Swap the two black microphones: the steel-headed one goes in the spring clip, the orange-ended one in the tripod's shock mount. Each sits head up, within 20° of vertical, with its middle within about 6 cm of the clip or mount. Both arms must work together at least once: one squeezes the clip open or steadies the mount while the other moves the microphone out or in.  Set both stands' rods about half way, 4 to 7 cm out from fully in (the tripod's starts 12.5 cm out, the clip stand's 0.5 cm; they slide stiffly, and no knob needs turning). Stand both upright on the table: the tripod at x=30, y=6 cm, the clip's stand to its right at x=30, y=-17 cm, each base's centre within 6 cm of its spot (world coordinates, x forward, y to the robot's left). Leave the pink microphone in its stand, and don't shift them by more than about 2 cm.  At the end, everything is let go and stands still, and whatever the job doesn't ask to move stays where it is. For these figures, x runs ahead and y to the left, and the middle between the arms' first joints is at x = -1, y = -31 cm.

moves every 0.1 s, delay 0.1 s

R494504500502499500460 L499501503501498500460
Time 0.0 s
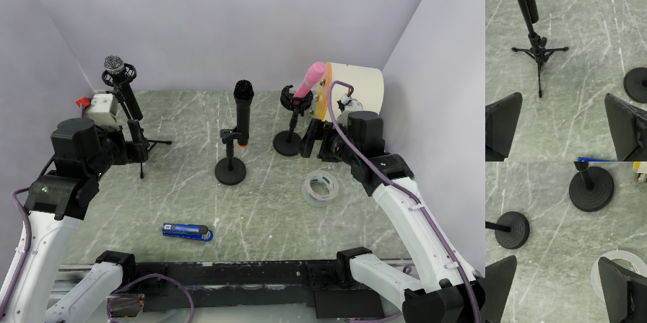C558 R550656362473557578595530511086 L430643354504543590600493498086

R487508500504498499460 L498502506502495500460
R476515500508497499471 L497504512505491501470
R465515501514495498500 L496503519507487501500
R473503504515498500500 L496498517508488500500
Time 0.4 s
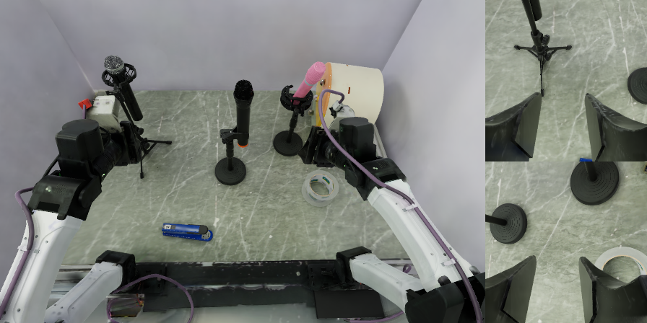C558 R544665359471558576595527516046 L430646355500543590600495502045

R473499509517500501500 L493495520509486500500
R472496513520501502500 L492493521511484500500
R466501511520499502500 L493494522512483501500
R463506509520499501500 L493496523512482501500
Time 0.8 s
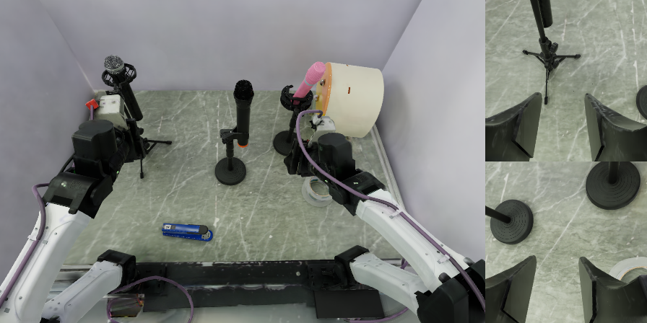C558 R535672358468551580594522524046 L429648360489539592599498513045

R463504512521500502500 L491495523512481501500
R463502512522501502500 L490492523513481501500
R462502511522501502500 L489492523513480501500
R462499512523501503500 L490494522513480502500
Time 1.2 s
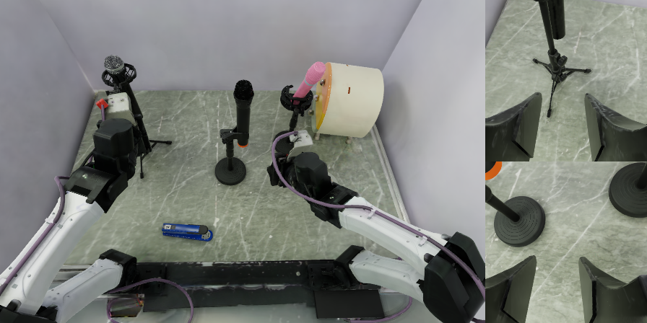C558 R524681358465543583594516531046 L427650366474532591596501527045

R463497512523501503500 L491494520512480502500
R463497511524501503500 L491494520512480502500
R462496510524501504500 L490494519512480502500
R463493509523501505500 L490493518512481502500
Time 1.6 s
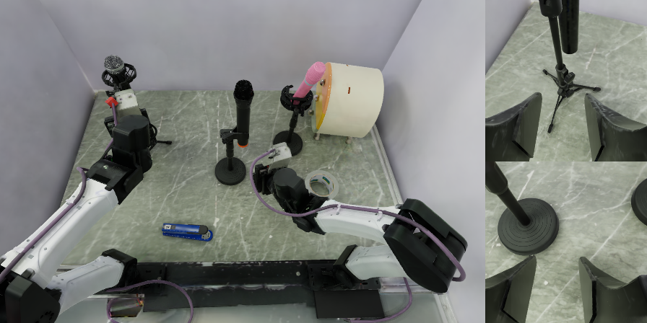C558 R512690358464532587593507536046 L426651372458525588591503542045

R474485508519502506500 L493493512510486501500
R478481508518502507500 L494493509510488501500
R480480507517502507500 L495493507509489501500
R479488504515501505500 L496495507507490502500
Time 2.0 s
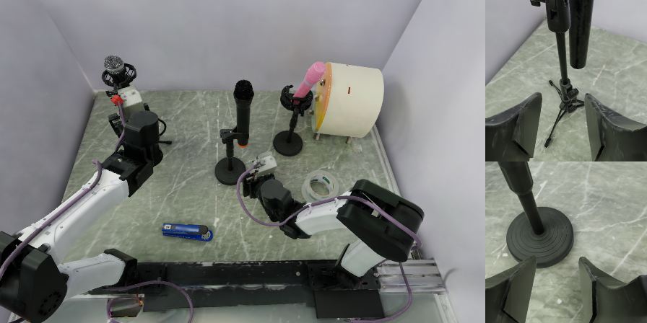C558 R505692360463521590593503538046 L424651376448517584585501553045

R480491502512501504500 L497498507505491502500
R482484503511501505500 L497497505504492502500
R483480505511501506500 L498496504504493502500
R483481505510501506500 L499495503504494502500
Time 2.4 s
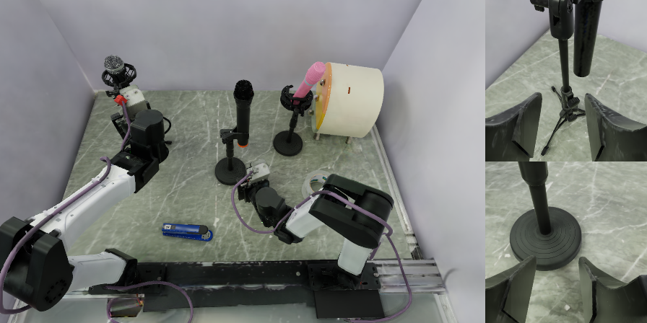C558 R502695359462516591592498538046 L423652378442514580581502559045

R482483505509501505500 L499495504504495501500
R482486503508500505500 L499495504503495501500
R482486503508500505500 L500496504503495501500
R485486503507500505500 L500495503503496501500
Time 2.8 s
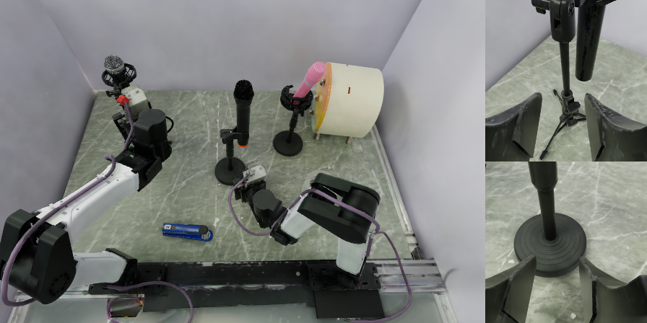C558 R500696360462513592592497539046 L423653379439512578579502562045

R488484503506501505500 L501493502503497501500
R490482502505501505500 L501492501503498500500
R490483502505501505500 L502492500
R490484502505500505500 L502494500
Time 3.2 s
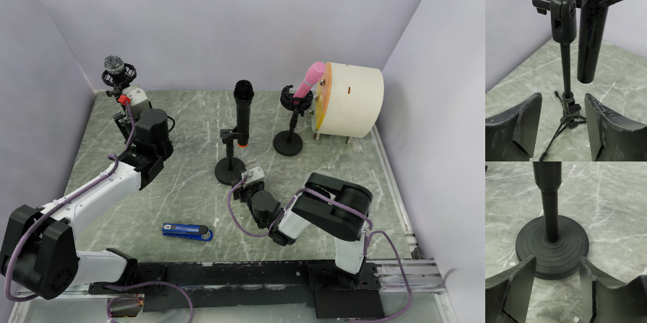C558 R499696360462511592592496538046 L422652379437511577578502563045

R490484502504500505500 L502494501
R491487502503500504500 L501495501
R495493501 L500495502
R498497500 L501496501
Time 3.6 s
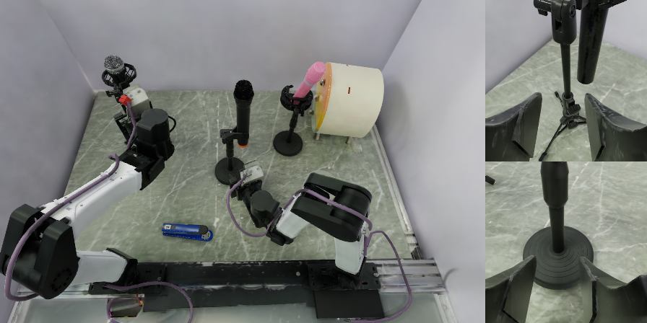C558 R496692360462506592592499538046 L423652379436510577577501564045

L501497501
hold
hold
hold
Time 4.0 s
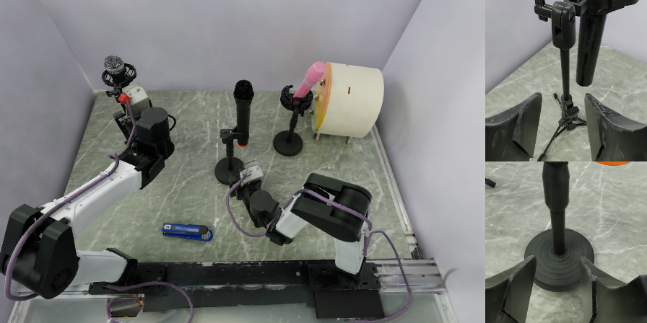C558 R496692361462506592593499538046 L423651380436510577577501564045

hold
R499501507500499499500 L494501510500502500500
R498502515500497499500 L488500519500505499500
R495503523500497498500 L479502528500504499500
R493508530500498497500 L471502532500502499500
R492509532500499497500 L476502528501501500500
R490508531500499498500 L483501523501501500500
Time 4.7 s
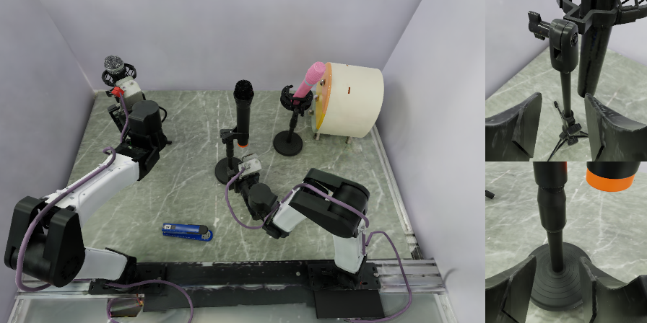C558 R494690368463503593593500537046 L415652387436511576576501564045

R491506524500499499500 L494499513
R492504519 L501495507
R494506508 L502494503502501500460
R495508501499499497500 L501495502502501500460
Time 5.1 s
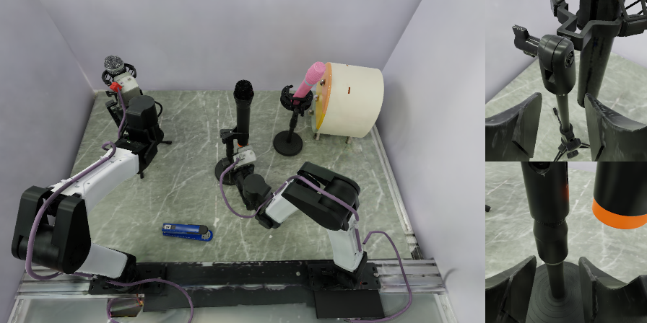C558 R491689374463501593593501537046 L415653390437511577577502564032

R498510499499499497460 L498488501502500500469
R500510501499499497460 L498481501501500500491
R498499501500498500467 L498473500501500500491
R496489501502497502485 L498467500501500500491
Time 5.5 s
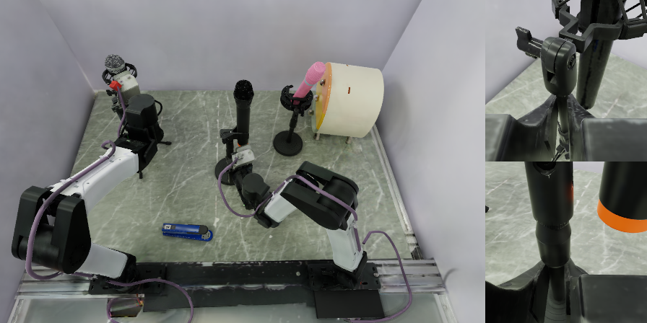C558 R491690374463501593593500537016 L415652391437513576577504563010

R492483500503491502485 L498469500504500499491
R489476499504486503485 L498472500506500498491
R484475496504478503490 L498476500508500498491
R479474492505472503490 L498478500508500498491
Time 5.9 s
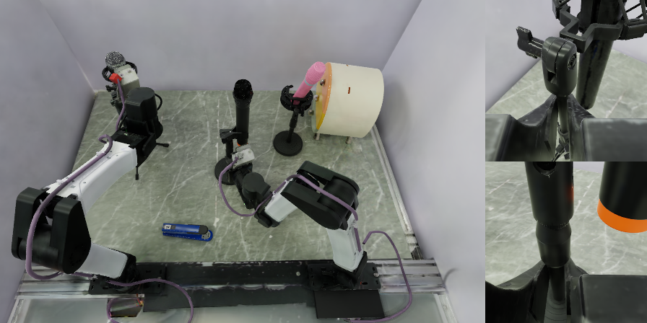C558 R490690375459502591591499541016 L415650391437515576577508563010

R476473488505467503490 L498476498509503497491
R475472485506465504490 L498476496509507497491
R473470481507464504490 L497477491509514497491
R472469479507463504490 L498479485509520497491
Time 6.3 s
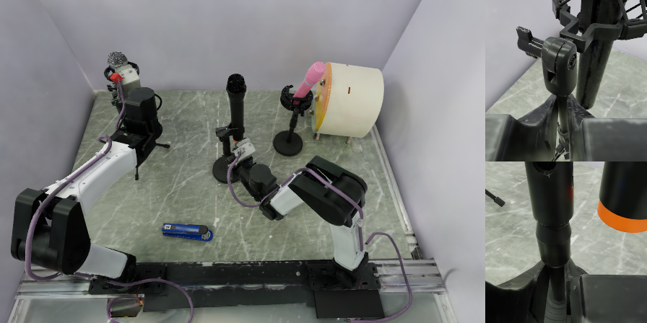C558 R487690375439504579580499561016 L416649391442515580581506558010

R471468477507462505490 L495484482507524497491
R470466477508462506490 L498485483507528497491
R470466478508462506490 L503486486507531498491
R470466478508462506490 L508489486506533498491
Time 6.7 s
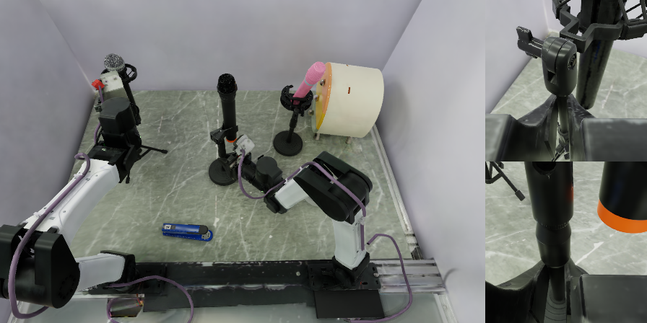C558 R482689371420505560560499580016 L412648384459516590591503541010

R471467479507462507490 L511491486506534499491
R474469481507463508490 L513491487506535499491
R476470482507464508490 L515490486506535499491
R478471482507465508490 L516488485507536499491
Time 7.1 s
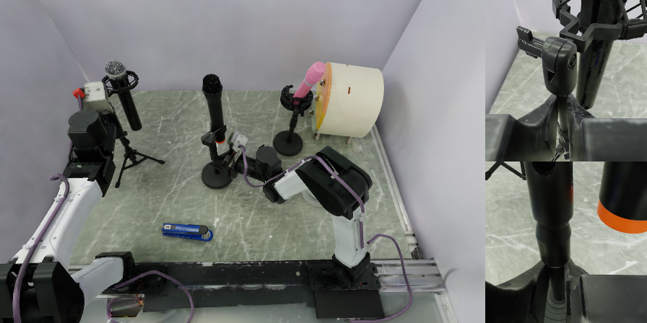C558 R476689368406506534534501594016 L410649380484518597599500517010

R480472482507465507490 L518486483507537499491
R481473481507465507490 L519486482508538499491
R483475482506465506490 L520486480508538500491
R485476482506465506490 L522487479508538500491
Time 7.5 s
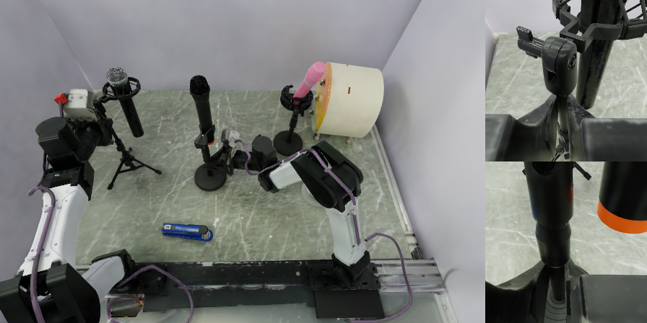C558 R470689365400504507507502600016 L408649375510517598599496490010

R488479483506467505490 L522488478507539501491
R491482484505469505490 L521490478507539501491
R497488487504477504490 L518490480506536501491
R501493490503483503490 L517487482506531501491
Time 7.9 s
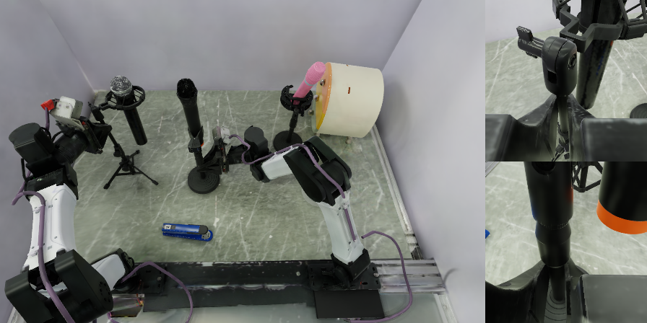C558 R465690361402502481481501598016 L410650371537515591593493463010

R504496492502489502490 L516484484507526501491
R505499494501491501490 L515485485507523501491
R504499494500493501490 L512489487505518500491
R504502495499494500490 L509492488503515499491
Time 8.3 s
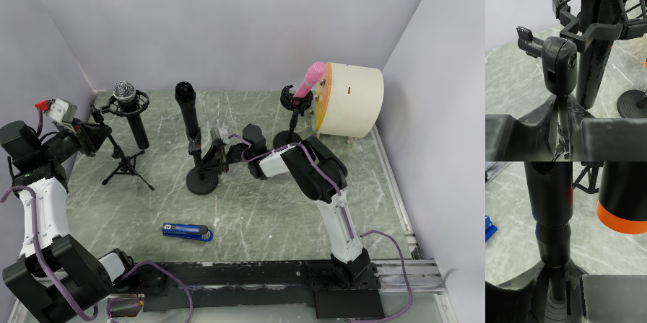C558 R466690361403502477477500597016 L412648368553512584585496447010

R504505495498494500490 L508493489503513499491
R504508494498494500490 L508493489503513499491
R505510494498495499490 L507493489502513499491
R505510495498496499490 L507493490502511498491
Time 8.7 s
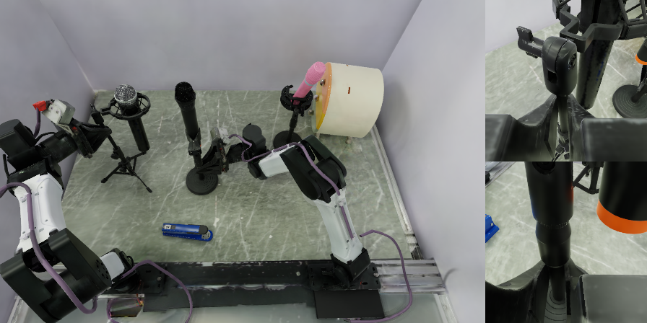C558 R465690360403501475475500597016 L412648367558512580581498442010

R505510495497496498490 L507493490502509498491
R505510495497496499515 L508495490502508497491
R505510495497496498515 L508495491502507497491
R505510495497496498514 L507494492502507497491
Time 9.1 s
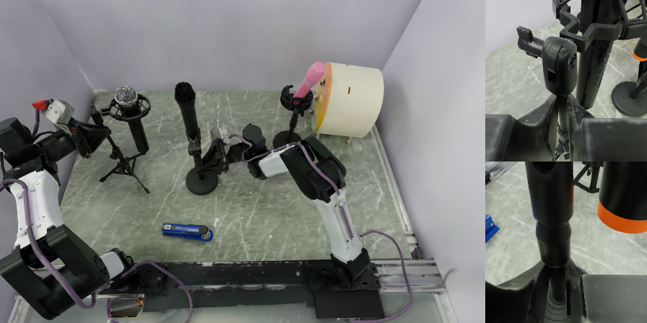C558 R466690360403501474474499597029 L412647367560513579580498440010

R505509496497497498500 L507494492502506497491
R504508498497498498500 L507494493501506497491
R504507499497499498500 L506495494501505497491
R503504501 L505496495501504498491
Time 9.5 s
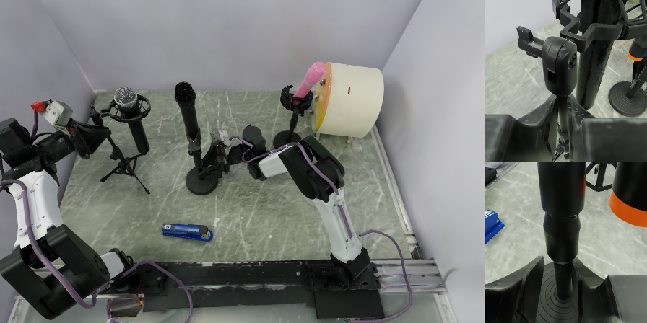C558 R466692359404501471471500596030 L413647366563511577577497437010

R502502501 L503497497
R501502500 L502498499
R501502500
R501502500
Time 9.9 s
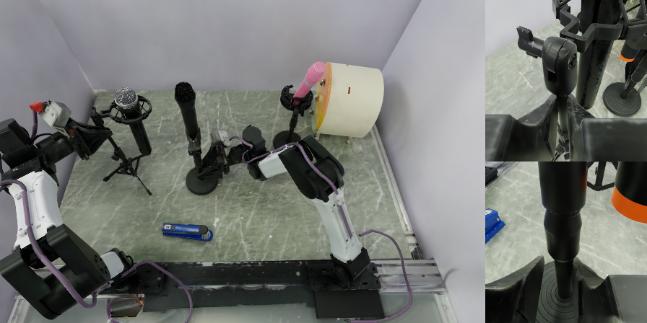C558 R466692359404501471471500596030 L414646365565509575576497435010

R501502500
R501501500
hold
hold
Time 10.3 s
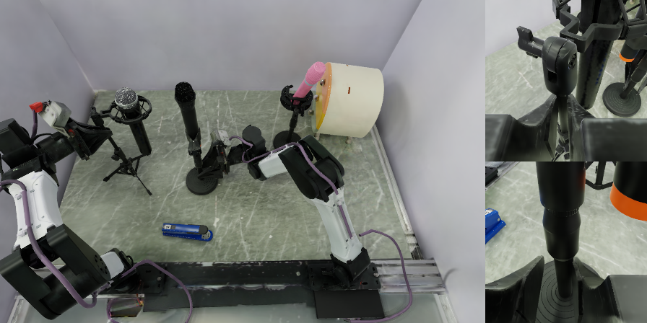C558 R466692359404501471471501596030 L414646365565509575576497435010

hold
hold
hold
hold
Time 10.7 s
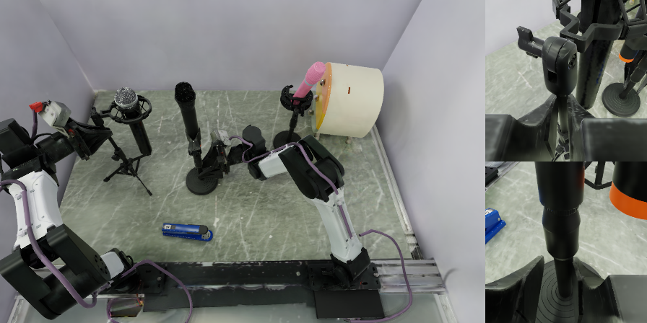C558 R466692359404501471471502596030 L414646365565509575576496435010

L499506501501499502491
L499512501501500503491
L499525500501500503491
L499539500500500503491
L499553500
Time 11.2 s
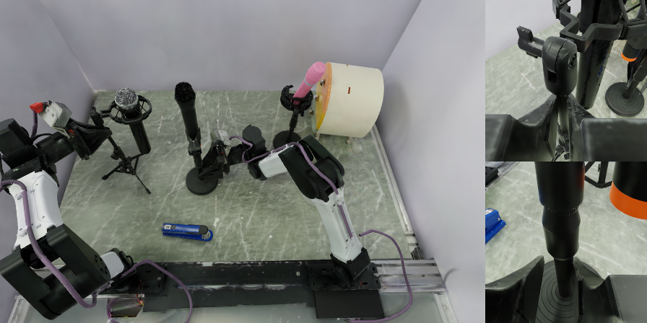C558 R466692359404501471471502596030 L413648365565509575576500435010

L499559500
L498560502
L496568502498498501491
L495582502495496500490
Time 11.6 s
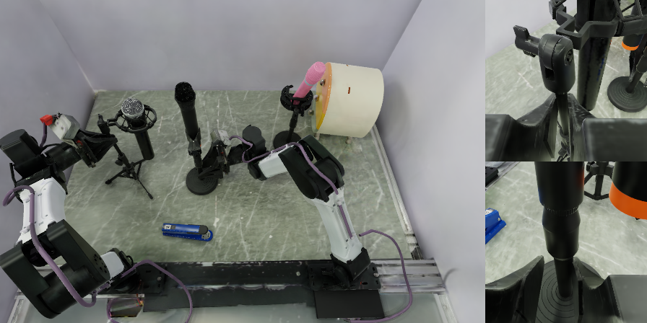C558 R466692359404501471471502596030 L415655365568506573573505432011

L495574501492495499490
L496574500492494499490
L496568500491493500490
L495571500491493500490
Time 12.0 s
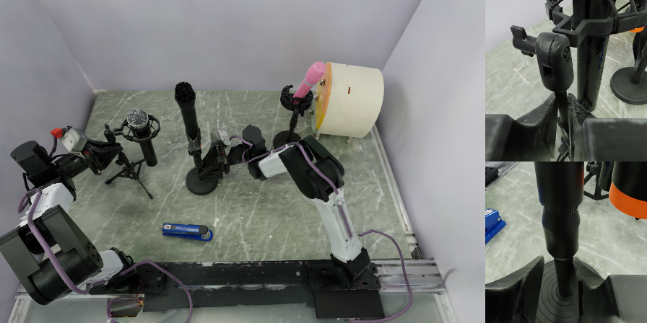C558 R466692359404501471471502596030 L415666365570504572571506430011

L495562500491492500490
L495553500491492500490
L495547499490491500490
L495547499490491500490
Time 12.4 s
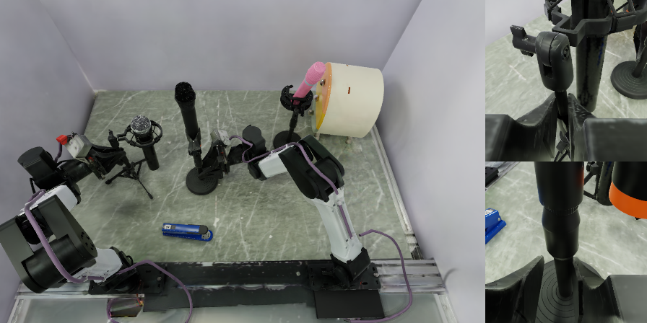C558 R466692359404501471471502596030 L415670365571503570570506429011

L495528499490490500490
L495510500490490500490
L495511500489490500529
L495512500491492500529
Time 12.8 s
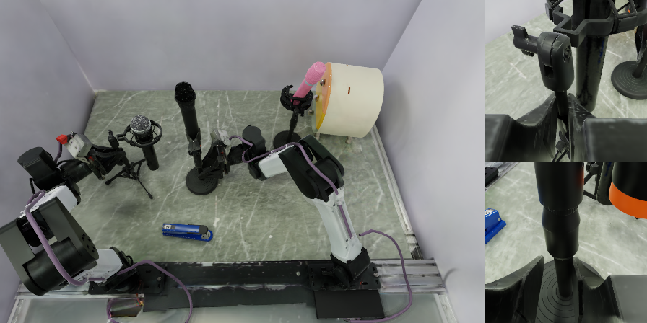C558 R466692359404501471471502596030 L414669364568506573573503432012

L495514501493494501526
L498519499492496498500
L499521499491496497500
L499519499492496498500
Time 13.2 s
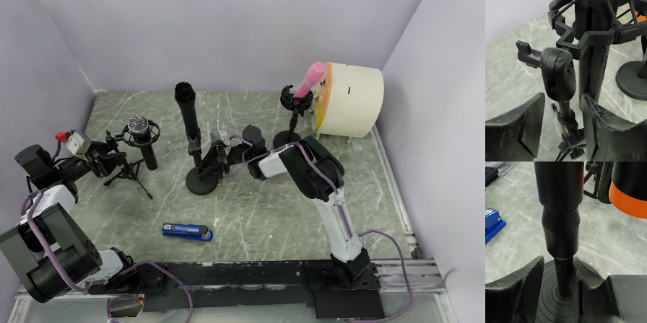C558 R466692359404501471471502596030 L413668365566507575574505433039

L499517499493497498500
L501506499494498498500
L502495499496499498500
L499491496498497498500
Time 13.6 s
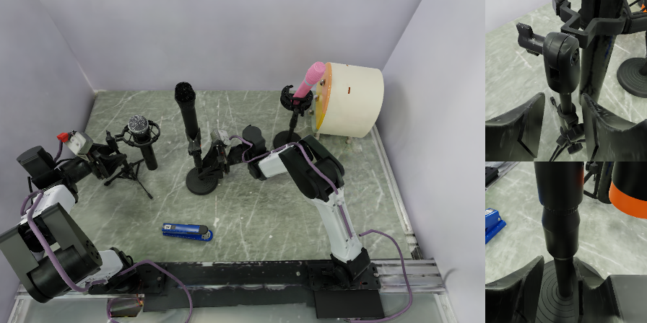C558 R466692359404501471471502596030 L413671365564511576577500436039

L497487493500495499500
L494488487501491498500
L493492484500489497500
L491498483498488496500
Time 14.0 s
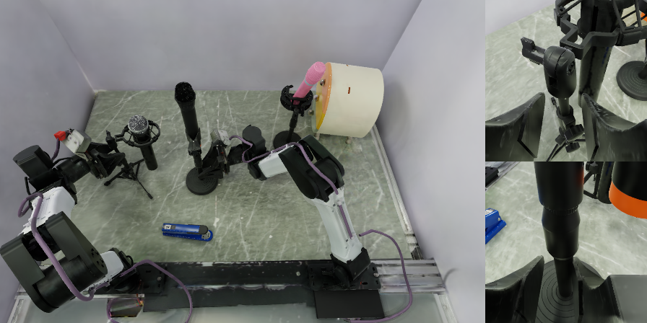C558 R466692359404501471471502596030 L412667362559510580580502440039

L493499489498491496500
L494499491499490497500
L495502491499489496500
L495502490499487497500
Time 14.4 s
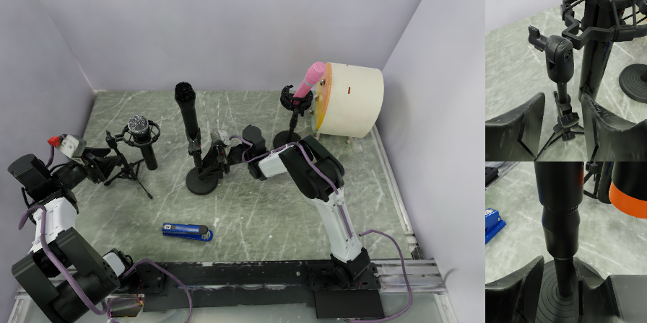C558 R466692359404501471471502596030 L411667359552511585585499448039

L494498492500488498500
L494498495501485498500
L496500496500482498500
L497503497500482497500
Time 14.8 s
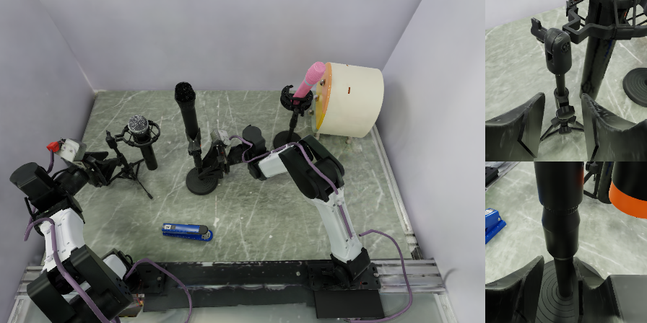C558 R466692359404501471471502596030 L409666357540511591591499460039

L497500499500484498500
L497501501500489498500
L496503501500493497500
L497505501499496497500
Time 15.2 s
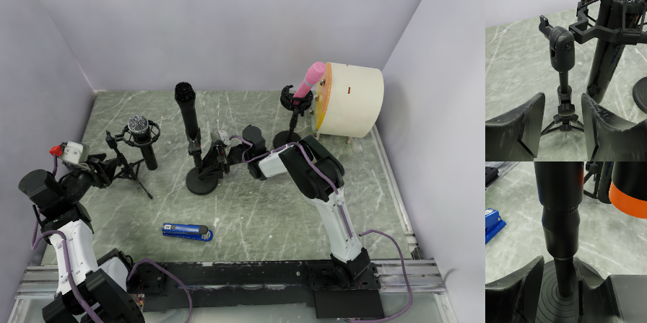C558 R466692359404501471471502596030 L409665356529510595596500471039

L499506500500498497500
L500504500
L501503500
hold
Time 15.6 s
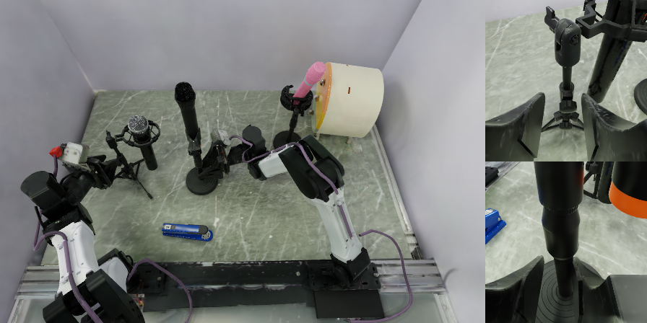C558 R466692359404501471471502596030 L409667356527511596596497473039

L500497501
hold
hold
hold
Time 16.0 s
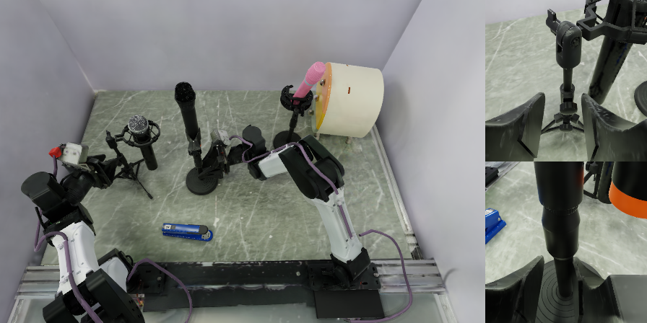C558 R466692359404501471471502596030 L408666356527509596596498473039

L501502499
L501502499
hold
hold
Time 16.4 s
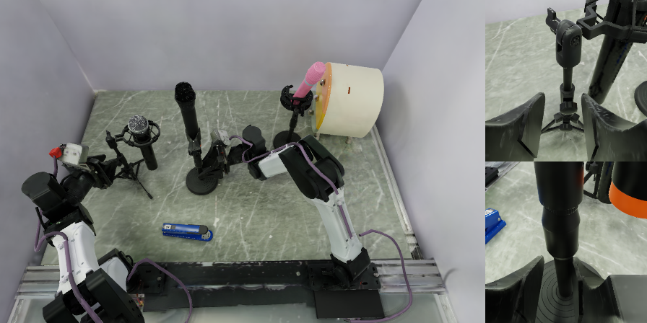C558 R466692359404501471471502596030 L409666356527510596596498473039

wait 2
L498498508501499501500
L495496515503497503500
L499499522502498502500
L503500525501498501500
L506499521
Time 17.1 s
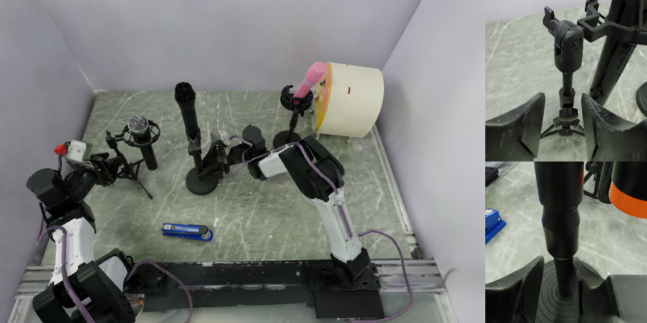C558 R466692359404501471471502596030 L410670361529512595596497471039

L507494516502498501500
L501489510503497502500
L496489507503497501500
L494490505503497501461
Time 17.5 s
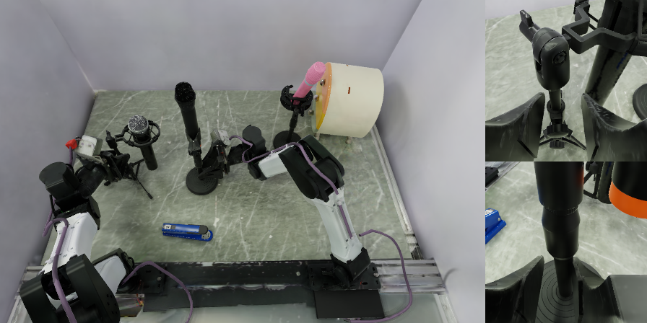C558 R466692359404501471471502596030 L413671363530512595595496471039

L495490505503498501461
L496491504502498501475
L497491503502499500483
L497492503502499500483
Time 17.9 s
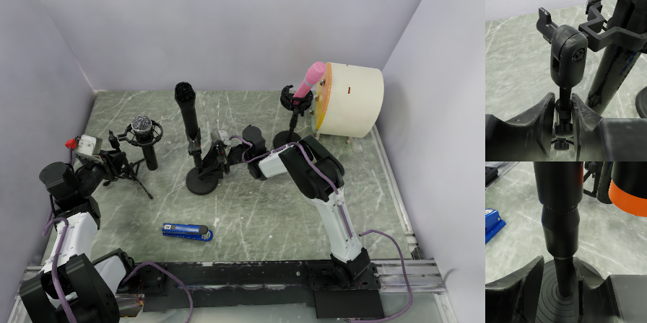C558 R466692359404502472472502596030 L413670364529512595596497472019

L497492503502499500483
L497485503
L498479503
L498473502
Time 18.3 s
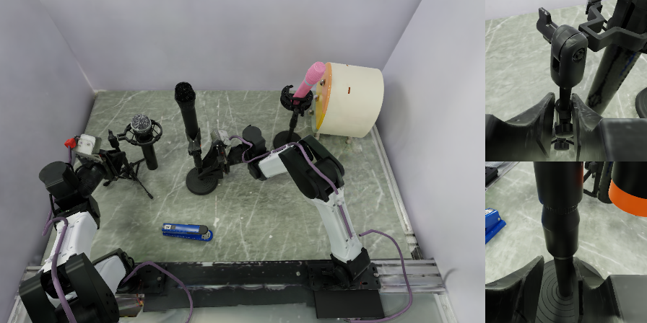C558 R466692359404502472472502596030 L412670364528513595596495473019

L499468501503500502490
L500469501505500503490
L500473500506500504490
L500479500506501504490
